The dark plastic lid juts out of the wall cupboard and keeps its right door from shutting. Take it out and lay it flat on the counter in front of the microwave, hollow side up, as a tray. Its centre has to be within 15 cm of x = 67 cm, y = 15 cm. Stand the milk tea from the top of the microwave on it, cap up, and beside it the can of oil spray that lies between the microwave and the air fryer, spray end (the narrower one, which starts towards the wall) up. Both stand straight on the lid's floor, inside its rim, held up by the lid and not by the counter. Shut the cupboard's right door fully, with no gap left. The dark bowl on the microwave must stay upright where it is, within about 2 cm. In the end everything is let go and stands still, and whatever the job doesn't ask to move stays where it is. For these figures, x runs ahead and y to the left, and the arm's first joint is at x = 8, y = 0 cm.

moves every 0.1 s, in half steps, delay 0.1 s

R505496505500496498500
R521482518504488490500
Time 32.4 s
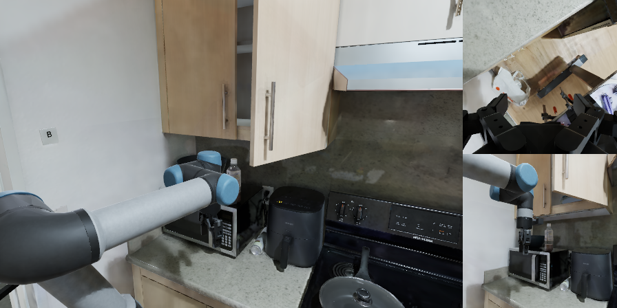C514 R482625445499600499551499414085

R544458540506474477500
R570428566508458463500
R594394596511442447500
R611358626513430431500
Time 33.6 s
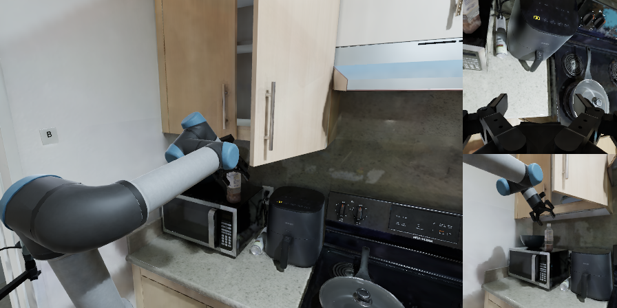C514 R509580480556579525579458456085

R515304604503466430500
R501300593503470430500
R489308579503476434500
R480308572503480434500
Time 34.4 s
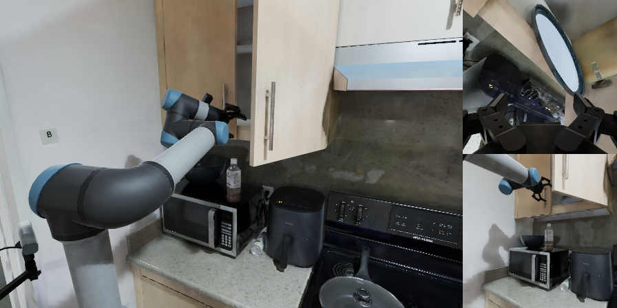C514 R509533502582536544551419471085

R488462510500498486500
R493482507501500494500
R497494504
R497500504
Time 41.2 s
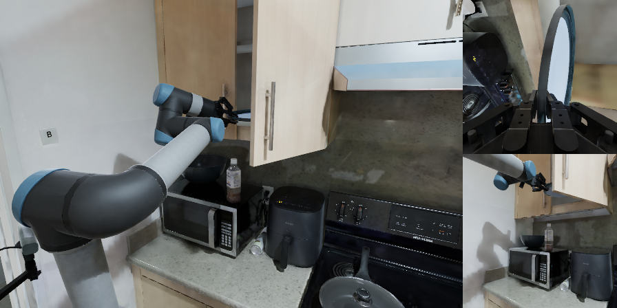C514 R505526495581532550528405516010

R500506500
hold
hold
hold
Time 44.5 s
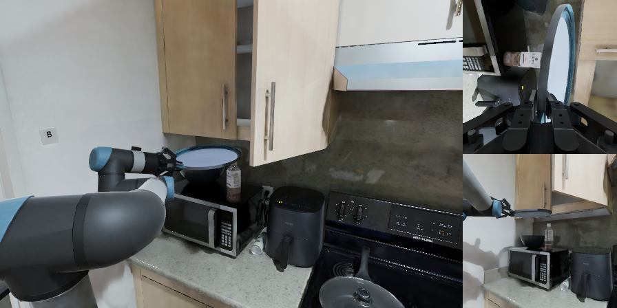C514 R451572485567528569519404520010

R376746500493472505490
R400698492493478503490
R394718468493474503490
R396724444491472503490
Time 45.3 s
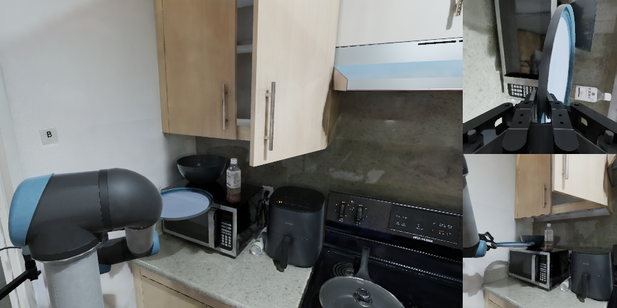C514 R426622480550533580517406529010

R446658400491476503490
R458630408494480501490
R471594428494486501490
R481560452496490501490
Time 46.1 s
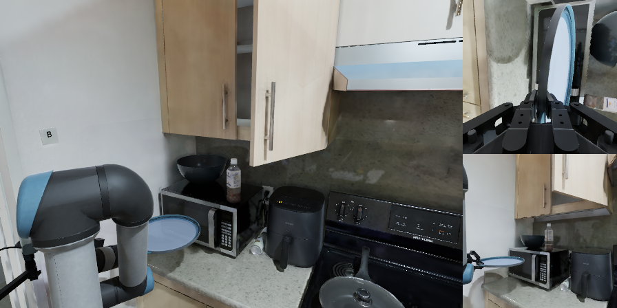C514 R418646465540537584514407534010

R500506500
R500504500
hold
hold
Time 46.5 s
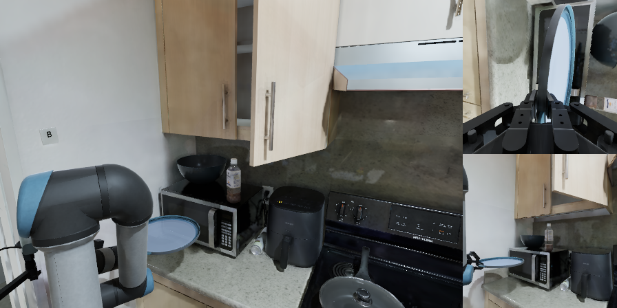C514 R417646465539537584514407534010

hold
R499504504
R497518516498500502490
R497538532498498502490
R495562552498496502490
R497588570497492504490
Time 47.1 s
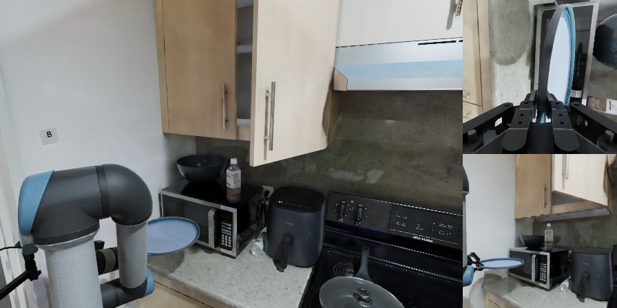C514 R417649466539538584514407535010

R500614583497490504490
R506636588499488504490
R514652587500488502490
R523662581502488502490
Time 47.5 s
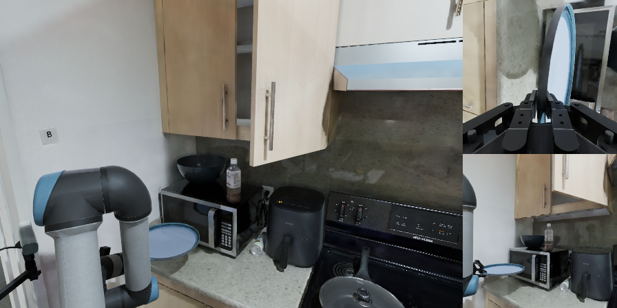C514 R417662475535540585513408537010

R529666568502486500490
R536662553504486499490
R539652537504488499490
R537634522504488499490
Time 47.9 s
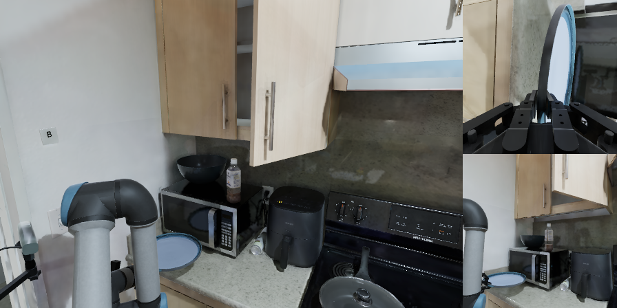C514 R420682483530539587512408538010

R533610511504490499490
R526582504504494499490
R518552503
R512530502
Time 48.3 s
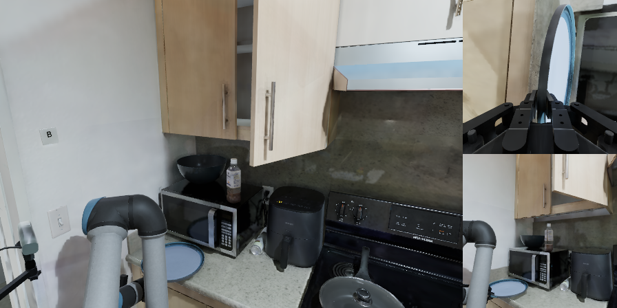C514 R424696485527538589509408537010

R506514503
R504506503
R502502502
R501500504
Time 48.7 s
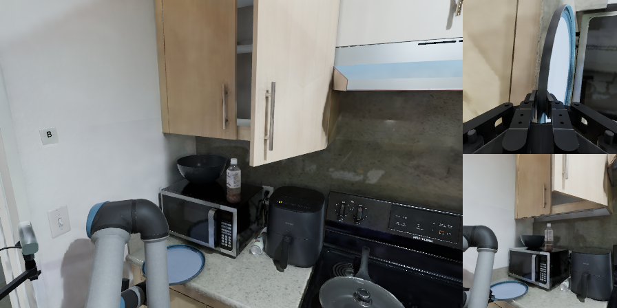C514 R425699485526538589509407537010

R501498504
hold
hold
hold
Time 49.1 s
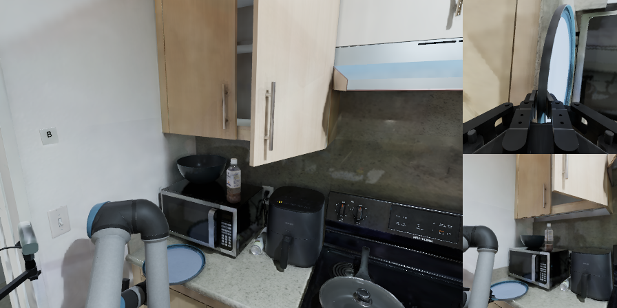C514 R425699485527537589509407536010

hold
hold
R500500500500500500540
R500498500500500500540
R500498500500500500540
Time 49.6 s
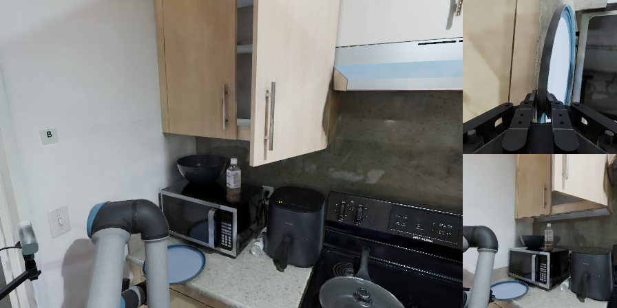C514 R425699485527537589509407536010

R500498500500500500540
R500500500500500500540
R500500498500500500528
R500500498500500500513
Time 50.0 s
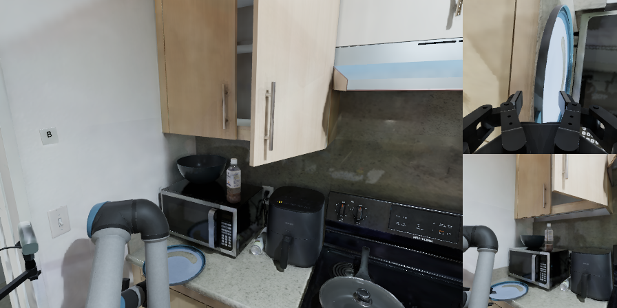C514 R425698486527537589509407536049

R500500498500500500511
R500500498500500500506
hold
hold
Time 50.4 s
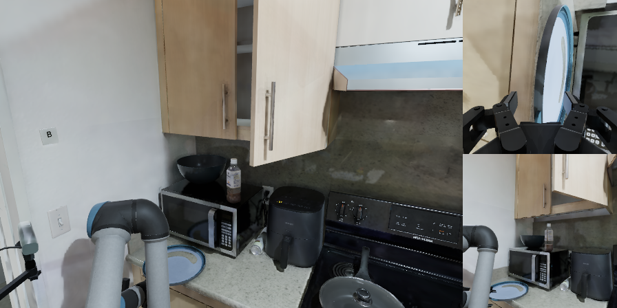C514 R425698485527537589509407536061

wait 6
R496498489
R493496479
R489494468
R488490460
R490492464
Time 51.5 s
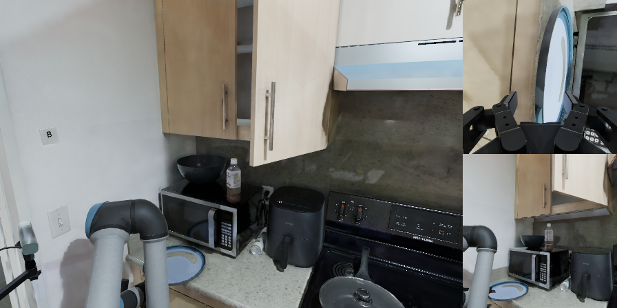C514 R424698483527537589509407536061

R491482470
R492472476
R493464479
R493458481
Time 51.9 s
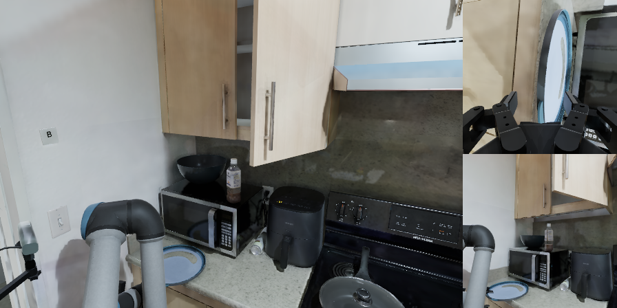C514 R423696479527537589509407536061

R493454481
R493452483
R494460485
R496458487
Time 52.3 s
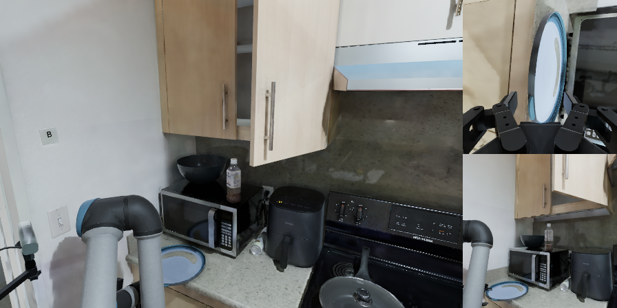C514 R422691477527537589509407536061

R496458489
R497454491
R497458493
R499468496
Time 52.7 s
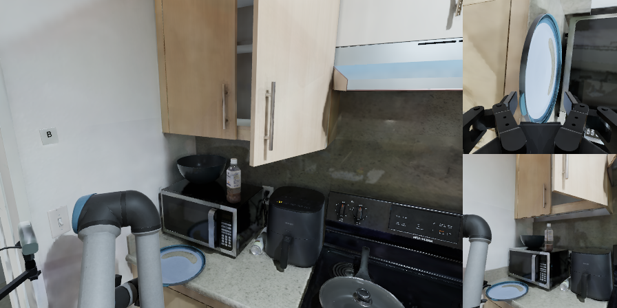C514 R422686476527537589509407536061

R498480498
R498488498
R498494500
R498496500
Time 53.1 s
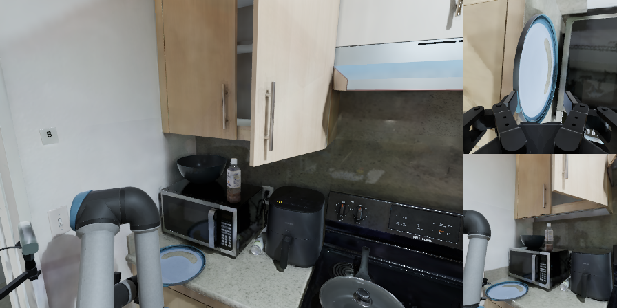C514 R422683475527537589509407536061

hold
hold
hold
hold
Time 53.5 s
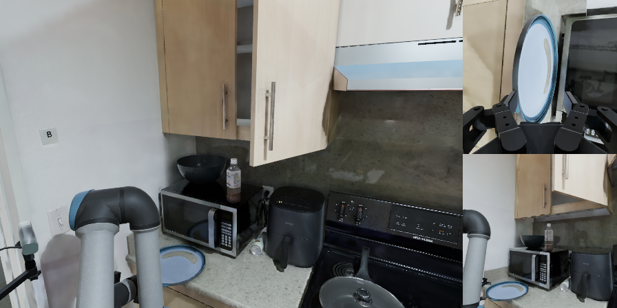C514 R422683475527537589509407536061

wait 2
R505500505500500502500
R518496515498504510500
R538492529498512522500
R566486545500520536500
R593482560502530551500
R624476569504540563500
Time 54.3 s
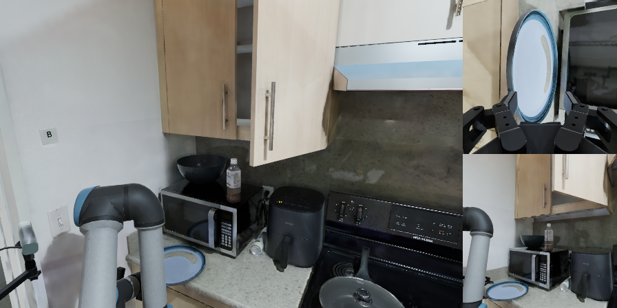C514 R425682478527539588518408536061

R650472571506548576500
R676466565508556588500
R696462555510562597500
R711458539513568604500
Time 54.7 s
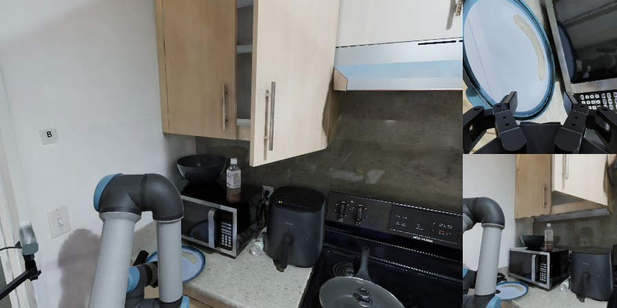C514 R442679487530547583550418528061

R718454520519574608500
R717452501523576609500
R709450484525578607500
R696450467528576602500
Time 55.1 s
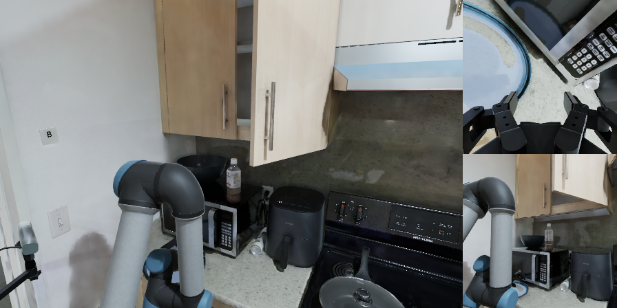C514 R468674491532555577585448503061

R677450458529572596500
R656452451528566586500
R632458451528558576500
R604464456524548561500
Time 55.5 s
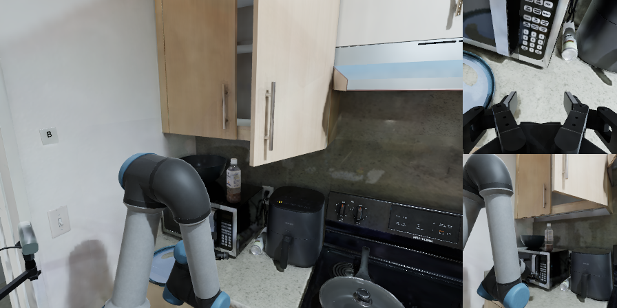C514 R489668486531559574595487471061

R575474466517536543500
R548484478512522528500
R527490486508512515500
R515496492503506509500
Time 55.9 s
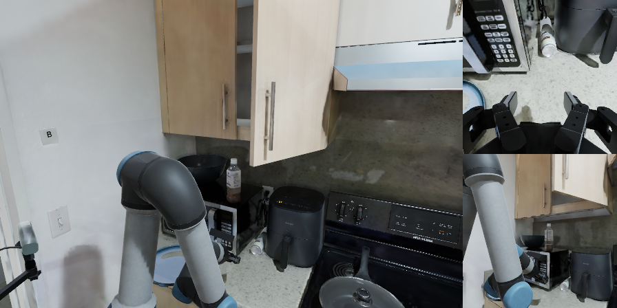C514 R499664482531560574589509455061

R507498497
R504500499
hold
hold
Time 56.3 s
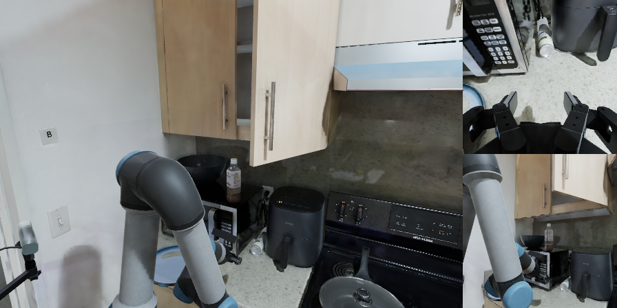C514 R501664481531560574588512454061

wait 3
R510500514504500501500
R534504550507500507500
R567514600514500514500
R602530655520498524500
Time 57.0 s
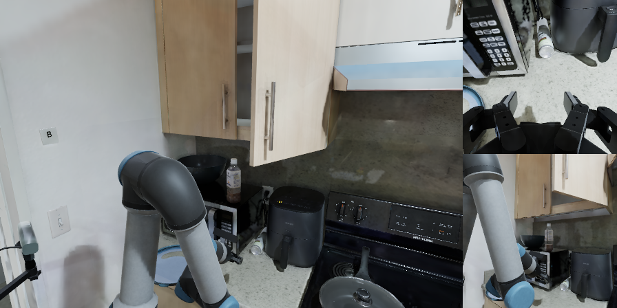C514 R502664483530559574588513454061

R629556700525498531500
R607552666520498526500
R614576679523496530500
R610598680523496532500
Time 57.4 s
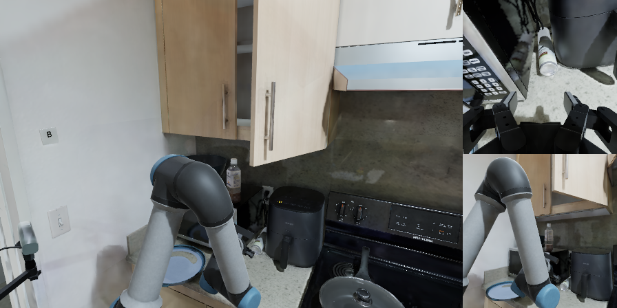C514 R516668503524555580586526456061

R608618682523494534500
R596624666521494534500
R572610627516496527500
R545580584511498518500
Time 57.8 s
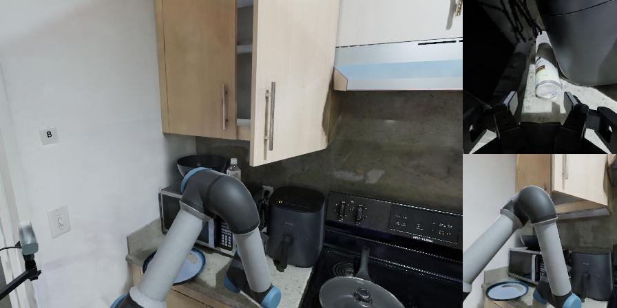C514 R529680524515550585582542461061

R524552549506498511500
R510530526503498507500
R502518512
R499512506
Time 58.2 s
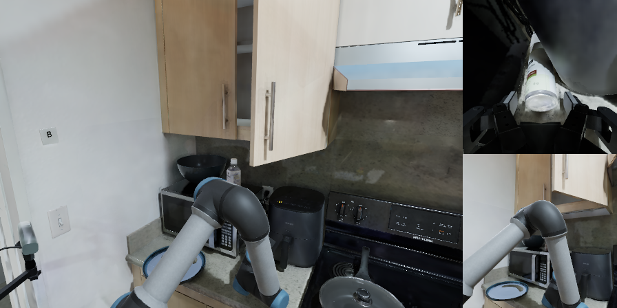C514 R533687532512548587580548463061

R498510502
R498508502
R498506500
hold
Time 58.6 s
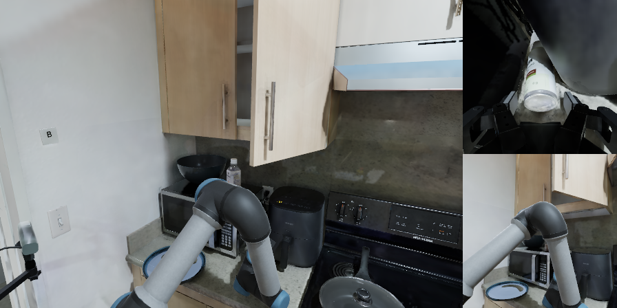C514 R533688533511548587579548463061

hold
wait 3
R502506514
R505522545
R506530560
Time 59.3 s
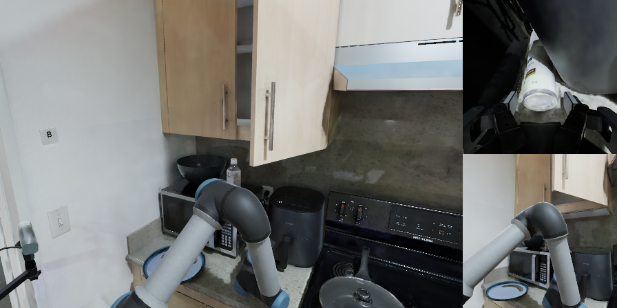C514 R533688533511548587579548463061

R505528554
R504520539
R502512523
R502506512
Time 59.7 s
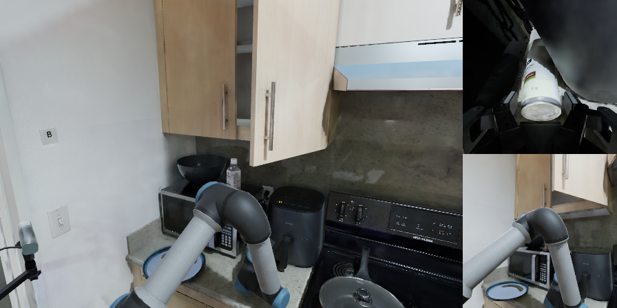C514 R534691539511548587580548463061

R503504505
R502500500
hold
R501498496
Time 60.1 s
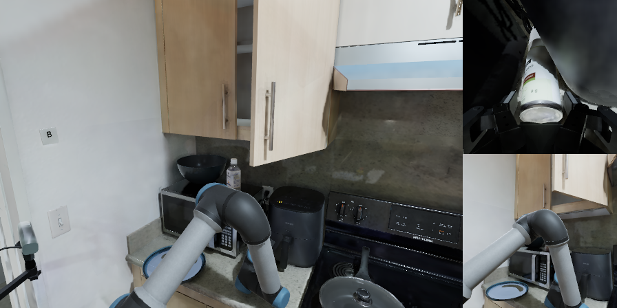C514 R534692541511548587579548463061

R501498496
R501498496
R501498496
R501496496
R500496498
R500496500
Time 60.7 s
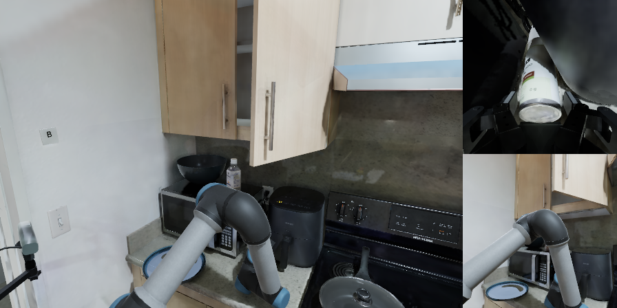C514 R534693540511548587579549463061

R500496500
R500496502
hold
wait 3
R500500500500498500460
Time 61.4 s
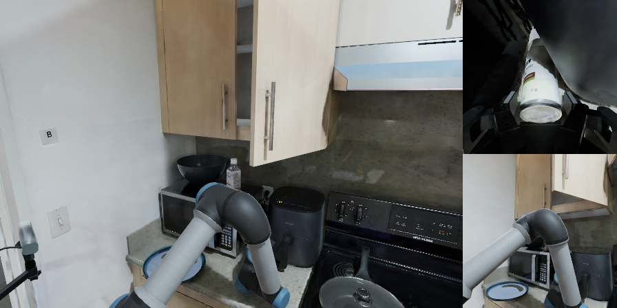C514 R534692540511548587579548463061

R500500500500498500460
R500500500500498500460
hold
R502500500500500500460
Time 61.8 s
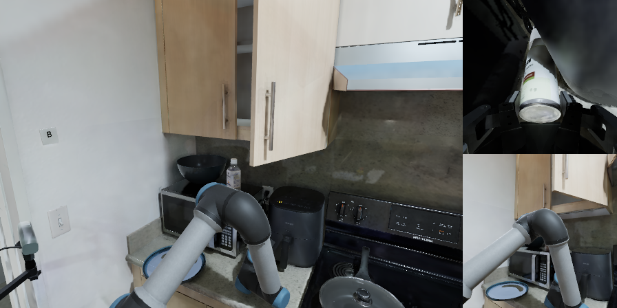C514 R534692540510548587580548464051

R502500500500500500460
R502500500500500500460
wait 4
R494500489
R487498480500502500490
R481498468
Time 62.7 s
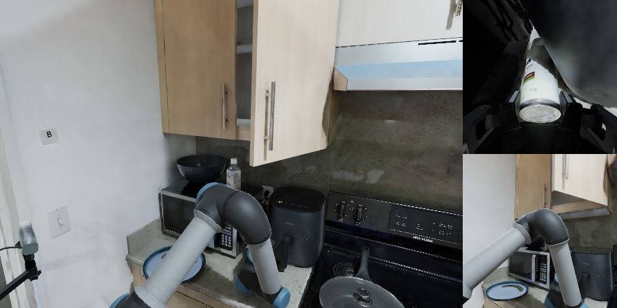C514 R534692540510548587580548464051

R478496462
R476496462
R474496459500504500490
R474496459
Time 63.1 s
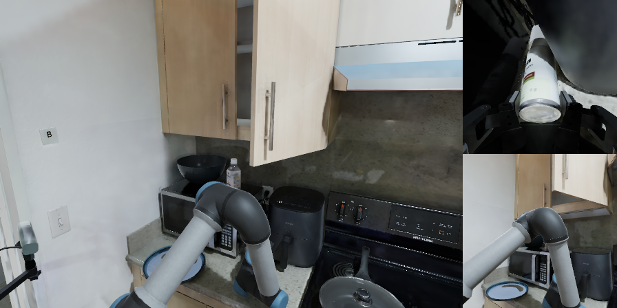C514 R532692536511548587580548464051

R473498457
R473498457
R471498457
R471498457
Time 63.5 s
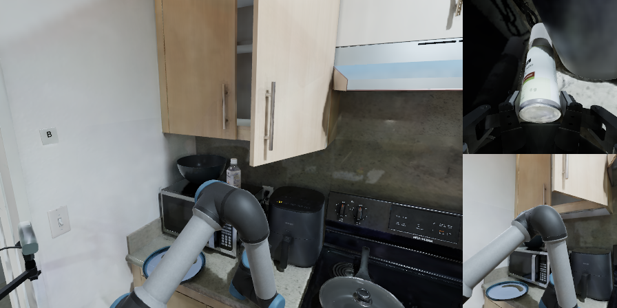C514 R529691531512548587579548463051

R471498457500502500490
R471498457
R471498457500504500490
R471498457
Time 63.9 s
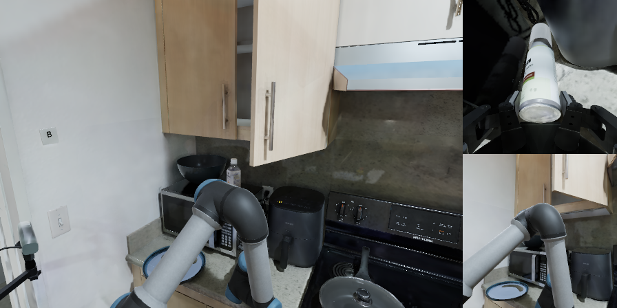C514 R525691526512548587579548462051

R471498457
R471498457
R471500457
R471500457500502500490
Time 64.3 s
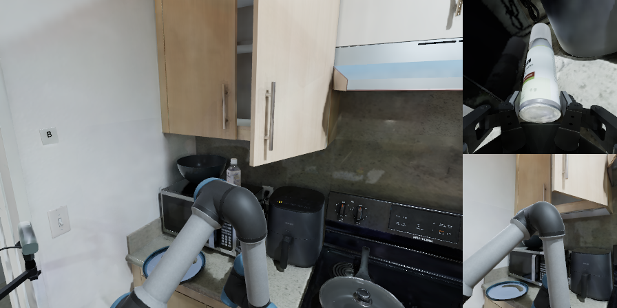C514 R522691521513548587578548461051

R471500457
R471498457500504500490
R477498466
R480498464
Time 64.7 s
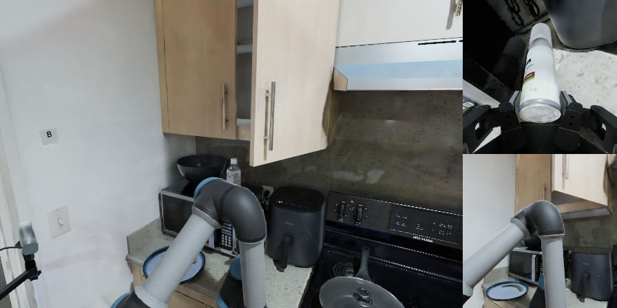C514 R519691516514548587578548461051

R482498463500500500490
R482500459
R481500454
R481500452500496500490
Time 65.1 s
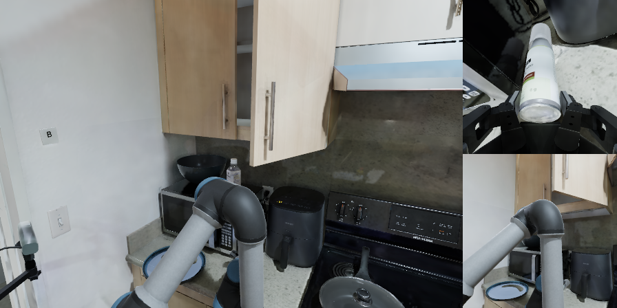C514 R517691512514548587578548460051

R481500452
R482498450
R482498450
R484498451500496500490
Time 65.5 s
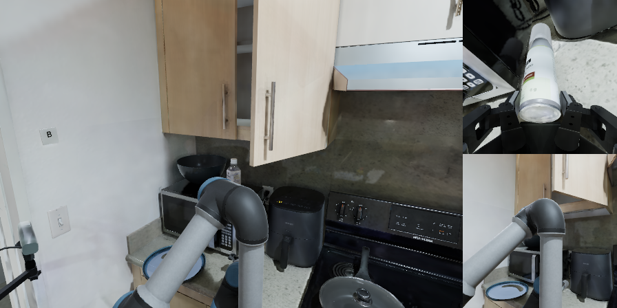C514 R515691507513548587578548461051

R486498449500494500490
R490500450500494498490
R492500452500492498490
R493500454500494500490
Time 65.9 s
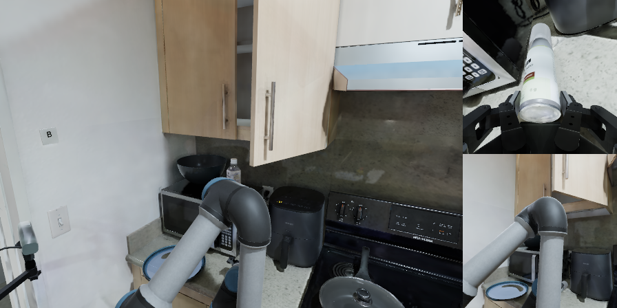C514 R514691501512548587579548463051

R493500456500494500490
R492500460
R494500465500494500490
R493498466
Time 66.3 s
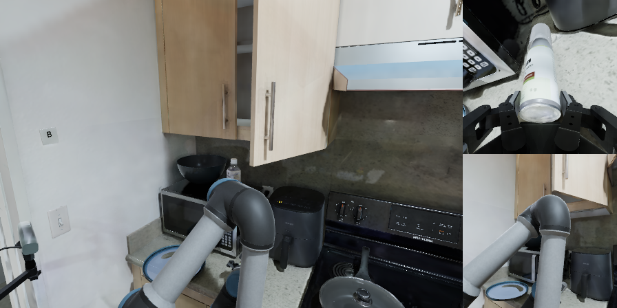C514 R513691496510548587580548465051

R495498471
R494500475
R495500479500496500490
R495502479
